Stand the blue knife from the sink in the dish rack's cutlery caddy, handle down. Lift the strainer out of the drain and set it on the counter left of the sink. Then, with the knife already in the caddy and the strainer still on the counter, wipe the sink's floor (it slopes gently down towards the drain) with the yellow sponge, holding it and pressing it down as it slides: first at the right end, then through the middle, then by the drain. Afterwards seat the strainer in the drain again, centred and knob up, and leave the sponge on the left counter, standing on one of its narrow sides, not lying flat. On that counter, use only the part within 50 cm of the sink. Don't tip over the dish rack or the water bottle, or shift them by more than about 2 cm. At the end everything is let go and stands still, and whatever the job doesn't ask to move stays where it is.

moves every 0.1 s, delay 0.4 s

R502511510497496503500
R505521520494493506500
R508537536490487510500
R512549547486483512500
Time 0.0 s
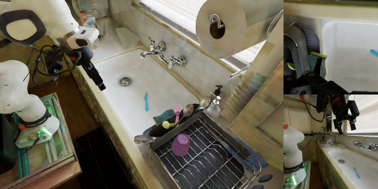C549 R463614361529595493449522583088e324553347

R516557552484480514500
R519561554483479514500
R519563553482478514500
R519561553482478513500
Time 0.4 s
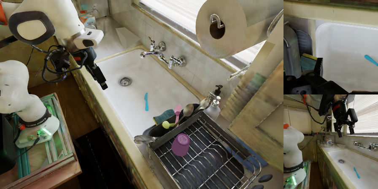C549 R462620367524597490442522579088e329550347

R519560553482478513500
R519560554483479512500
R519561554483479512500
R519563554484479511500
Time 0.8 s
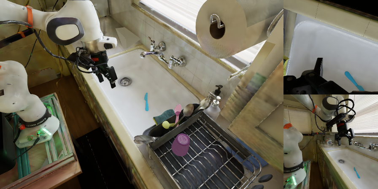C549 R463638383513597479424524561088e347541353

R520566553484480510500
R521568552484481510500
R525570551485482509500
R528572550485483509500
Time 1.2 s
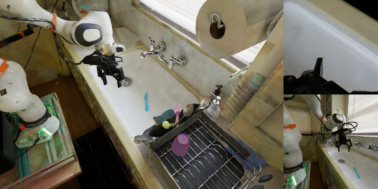C549 R465656398507593465410521539088e370537366

R533572548485484508500
R536570547485484507500
R542565548484485506500
R547561550483485506500
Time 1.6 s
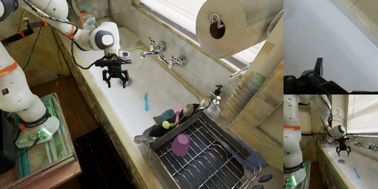C549 R467676412506588452402515516088e392542382

R554552554483484505500
R560546557483484504500
R562536558484485503500
R563528557485486502500
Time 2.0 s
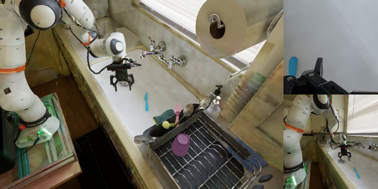C549 R474696425508581442400509498088e411557400

R557519549487488501500
R551513542489490500500
R541507532491492499500
R533503525493494499500
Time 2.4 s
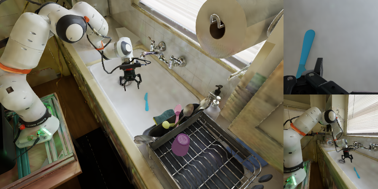C549 R488709440515573433402503481088e421578415

R523500516494496499500
R516498510496498499500
R512496505497499499500
R509495503
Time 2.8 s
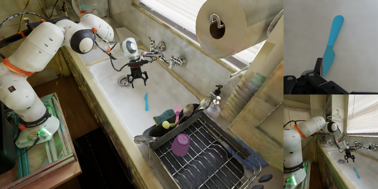C549 R499714451521567429404499471088e423597424

R508494502
R506494501
R505495501
R503498501
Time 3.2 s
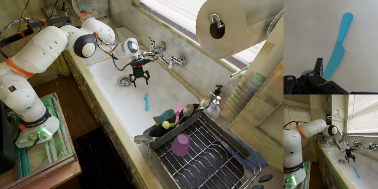C549 R502715454522565428405499470088e423603426

hold
hold
hold
hold
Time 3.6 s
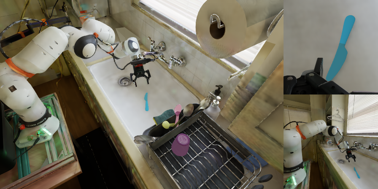C549 R504713454523564427405499469088e423605426

hold
hold
hold
R504509486500500500488
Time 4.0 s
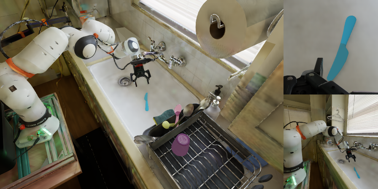C549 R504714455523564426405499469088e423606426

R509518473500500500488
R513529460500501500467
R516538452502501500476
R514540458503501500465
R510539466503501500475
R504532479503501499485
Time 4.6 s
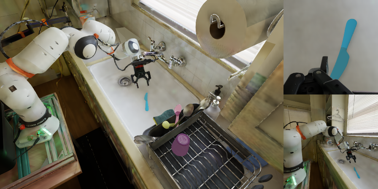C549 R505714453523562425405499469075e423606426

R500526489503500499494
R499520495504500499500
R499517497504500498500
R501514497504501498500
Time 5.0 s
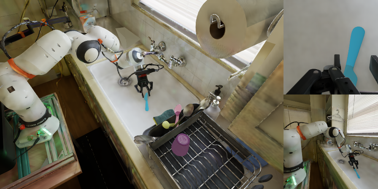C549 R511724439522562424405497470045e428609423

R501512496504501498500
R500510497504501499500
R500509498504501499500
R500508499504501499500
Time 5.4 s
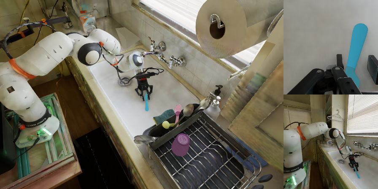C549 R511730436522562424405497469039e429612422

R500507500504501499500
R500507500504501499500
R500507500504501499500
R499506499503501499500
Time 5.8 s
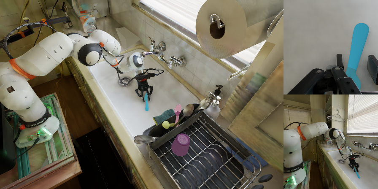C549 R511731435522562424405497470039e429612422

R497505499
R497502499
R496502500
R496502500
R496502500
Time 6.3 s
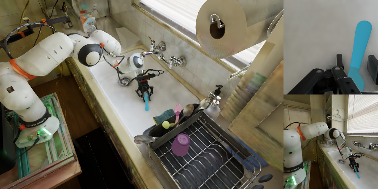C549 R512732435523563426405499470039e429612422

R496502500
R496502500
R496502500
R496502500
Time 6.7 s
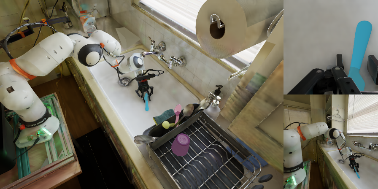C549 R512732435523563426405500470039e429612421

R496502500
R497502500
R497502500
R497502500
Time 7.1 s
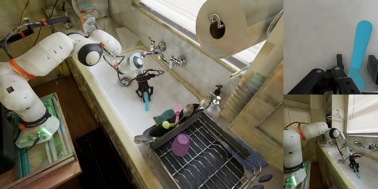C549 R512732435523563426405500470039e429611421

R497501500
R498500500
R498500500500500500460
R498500500500500500460
R498501500500500500464
R498501499500501501474
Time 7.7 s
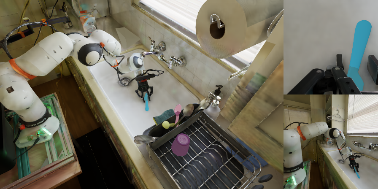C549 R512732435523564426405500470039e429611421

R498501498499501501483
R498501498499501501486
R498501498499501501486
R498501498499501501486
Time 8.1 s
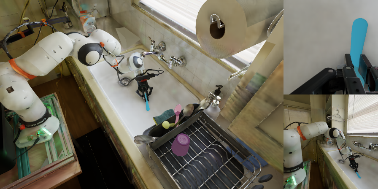C549 R512732436524564427405500469015e429611421

R498501498
R498501498
R498501498
R498501498
R497491496500504496490
R496482494501507491490
R492466484502511484490
R490451476503514479490
R487437463503515475490
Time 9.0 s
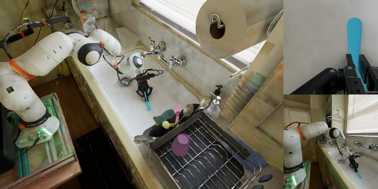C549 R512732436524564427405500469014e429610421

R485427453502515472490
R482423443502515471490
R478424437502515471490
R479425436503516472490
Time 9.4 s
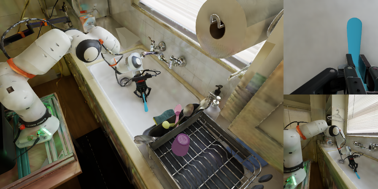C549 R508730433522564426403510479014e429606421

R481427437505516473490
R487428443506517473490
R492429448507517474490
R498430454508518474490
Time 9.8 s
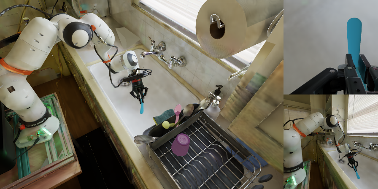C549 R502713416524559423407538500014e423584417

R503431458509518475490
R507432463510518475490
R510433465511518476490
R513435468511518476490
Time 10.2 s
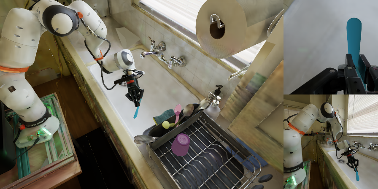C549 R496698399523558422421558520014e417567409

R514437469512518476490
R516439469512519477490
R516440469513519477490
R517441470513520478490
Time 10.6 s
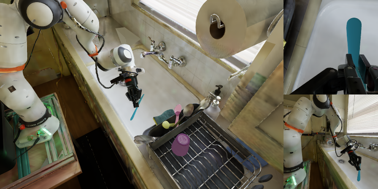C549 R494685388520560422438569538014e411556400

R516442471514520478490
R516444472514520479490
R515445473515520479490
R514446473515520479490
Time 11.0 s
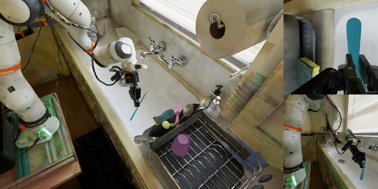C549 R496670378518565426467574558014e403547389

R514447473516521479490
R513448473516521479490
R513449474516520479490
R513449474516520479490
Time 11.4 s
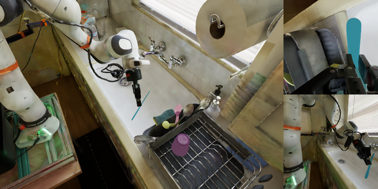C549 R499658370518571432494570571014e396542379

R513450474516520479490
R512451473516520480490
R512452472516520480490
R513454471516519479490
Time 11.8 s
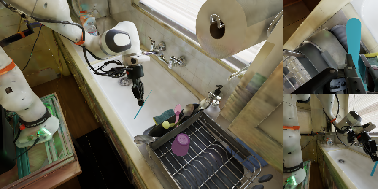C549 R502646363519577439523557579014e389539370

R514456470516519479490
R513459469515518480490
R513462469515518481490
R513467471512516484490
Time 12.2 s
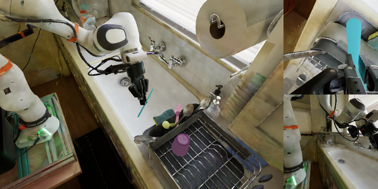C549 R504636356524582447548537579014e381538363

R512472474510513486490
R511477479508510489490
R510480482506508492490
R508483486504505495490
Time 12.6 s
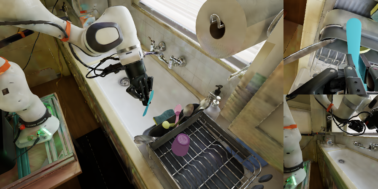C549 R507627349531583455567514573014e375537358

R507485488502503497490
R507486490
R506486490
R506486490
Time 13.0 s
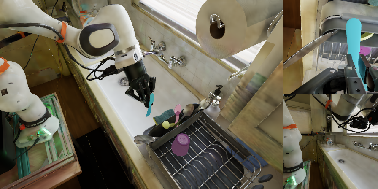C549 R509624345536584458575502567014e372537356

R506486490
R507486491
R506488494
R505492497
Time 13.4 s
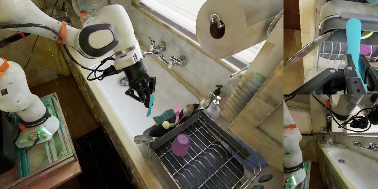C549 R509624345536584459575500566014e372537355

R503497499
hold
R500502501
R500502501
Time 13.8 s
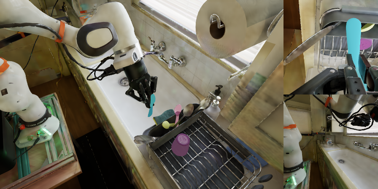C549 R510621342537583459576498564014e371538355

R500502501
hold
hold
hold
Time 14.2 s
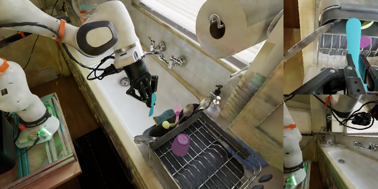C549 R511620342538583459576498565014e371538355

hold
hold
hold
hold
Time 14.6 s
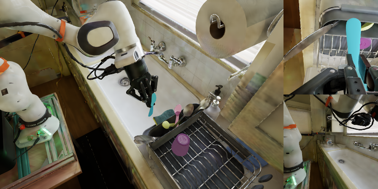C549 R510621343537583459576499565014e372538355

hold
R505501486499500499490
R511503472
R517506463498500498490
R521508459497499497490
R519516469497498496490
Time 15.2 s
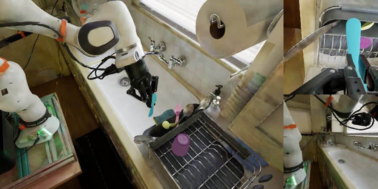C549 R511621342536583458576499565014e372538355

R516523478497498497490
R511530490497498497490
R508534497498498498490
R505540501499498497490
